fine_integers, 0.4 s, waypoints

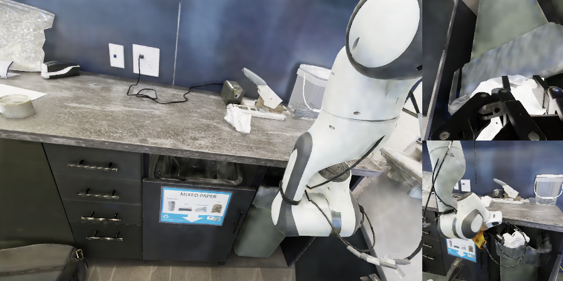R 536 -162 -124, 42 -37 -83, 67 74 1, 33. Camera 121 341 391, 81 -25 -53, -18 -97 18
53609,-16193,-12424,9266,23933,-2765,3258

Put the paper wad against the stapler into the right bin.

66401,-18972,-15533,5047,20928,-2831,7
